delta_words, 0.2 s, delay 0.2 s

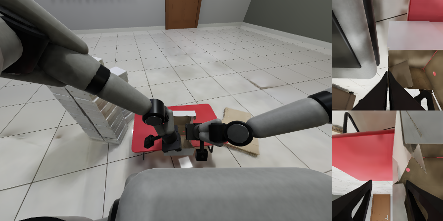R 136 459 315, 0 81 58, -100 1 -1, 58. L 48 468 235, 35 94 -2, -1 2 100, 1. Base. Camera 542, 0 71 70, 100 0 0

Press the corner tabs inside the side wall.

R left 4 down 10 away 8 ccw 1 open 2 L left 2 away 2 tipaway 0 close 1
